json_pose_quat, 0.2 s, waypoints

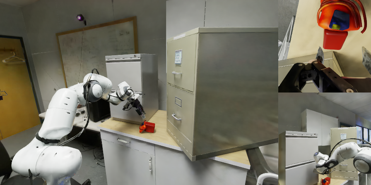R 767 22 136, 24 -48 -85, 90 44 1, 75. Camera -175 -544 633, 81 53 -24, 53 -84 -5
{"arm": {"position": [0.767, 0.022, 0.136], "rotation": [0.236, 0.511, 0.814, -0.144], "gripper": 0.075}}

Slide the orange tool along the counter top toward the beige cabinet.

{"arm": {"position": [0.768, 0.020, 0.133], "rotation": [0.235, 0.511, 0.814, -0.146]}}
